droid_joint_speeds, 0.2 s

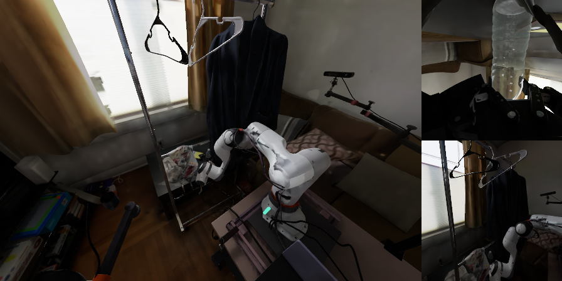R joints -9 90 25 -82 -145 88 155, 692 -39 137, 71 -70 -9, 70 71 0, 60. Camera -107 489 1069, 65 -44 -62, -56 -83 0

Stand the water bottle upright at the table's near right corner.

[0.00, 0.00, 0.00, 0.00, 0.00, 0.00, 0.01, 0.78]
